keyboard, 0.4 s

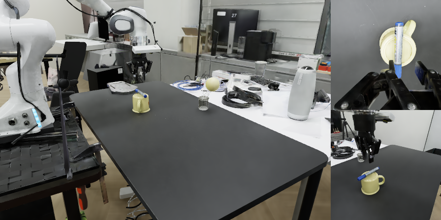R -135 316 1238, 0 100 -1, -88 0 -47, 39. Camera 492, 0 37 93, 100 1 0

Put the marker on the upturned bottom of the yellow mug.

esc
